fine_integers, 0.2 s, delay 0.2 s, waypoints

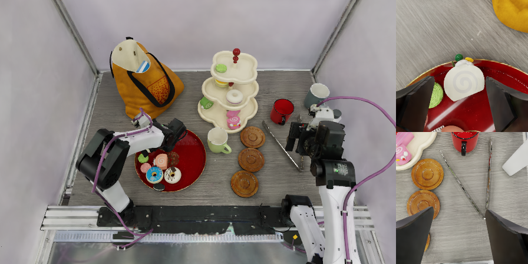R 213 -320 233, 82 -7 -57, -8 -100 0, 71. L 298 248 63, 51 67 -54, 78 -62 -4, 72. Camera -176 13 961, 50 2 -87, 1 -100 -2
21256,-32007,23330,27475,-1129,14290,7137,29817,24784,6269,-21949,-10240,-11653,7174

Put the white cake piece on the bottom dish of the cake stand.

21204,-31980,23254,27465,-1188,14237,7218,30233,24535,3385,-21953,-10464,-11912,7178
